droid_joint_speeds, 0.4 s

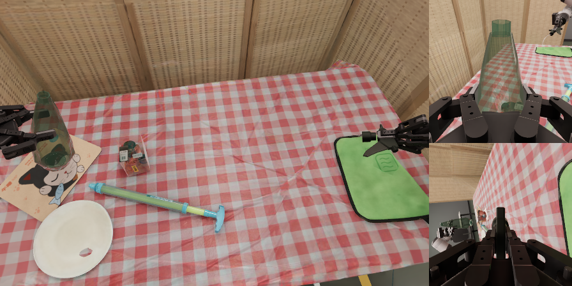R joints -39 28 -8 -109 56 89 -96, 492 -472 189, 30 85 -43, -18 -39 -90, 11. L joints 32 18 3 -118 -72 95 96, 557 365 255, 41 -86 -30, -91 -41 -5, 55. Camera 144 9 777, 53 -5 -85, -9 -100 1

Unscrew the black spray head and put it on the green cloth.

[-0.12, 0.15, -0.05, 0.09, 0.04, 0.01, -0.11, 1.00, 0.20, 0.29, 0.04, 0.24, -0.16, -0.32, 0.02, 0.83]
